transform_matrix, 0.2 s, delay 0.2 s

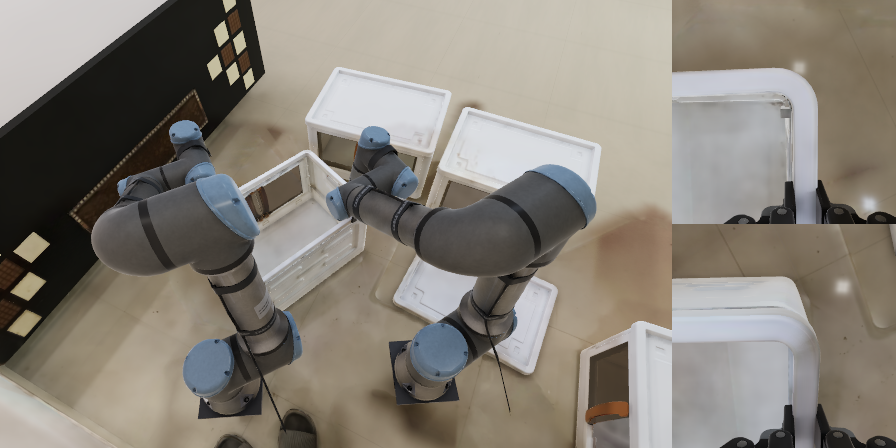R 447 -103 295, -11 18 -98, -82 -57 -1, 16. L 524 348 292, -4 8 -100, 82 57 1, 16. Camera -192 -31 1280, 53 -2 -85, -6 -100 -2
right matrix: 0.561 -0.820 -0.113 0.447 -0.801 -0.572 0.177 -0.103 -0.210 -0.009 -0.978 0.295; gripper: 0.016
left matrix: -0.570 0.821 -0.044 0.524 0.817 0.571 0.083 0.348 0.093 0.011 -0.996 0.292; gripper: 0.016

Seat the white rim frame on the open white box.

right matrix: 0.560 -0.820 -0.114 0.447 -0.801 -0.572 0.176 -0.103 -0.210 -0.007 -0.978 0.295; gripper: 0.050
left matrix: -0.570 0.820 -0.048 0.523 0.816 0.572 0.081 0.348 0.094 0.007 -0.996 0.292; gripper: 0.050
